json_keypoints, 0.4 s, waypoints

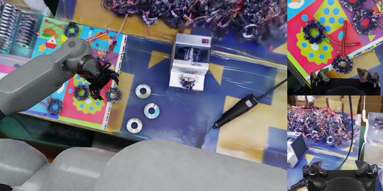R 297 -463 269, 78 28 -57, 34 -94 0, 89. L 290 184 51, -13 -23 -96, 87 -49 0, 76. Camera 108 12 1133, 18 4 -98, 23 -97 0
{"right": {"points": [204.1, -496.1, 337.4, 278.9, -411.1, 269.7, 315.6, -514.1, 269.2]}, "left": {"points": [304.9, 211.6, 167.0, 332.0, 160.2, 51.4, 247.7, 207.0, 51.1]}}

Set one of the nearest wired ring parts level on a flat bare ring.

{"left": {"points": [301.3, 202.3, 131.3, 328.8, 151.6, 15.4, 243.9, 199.3, 15.3]}}
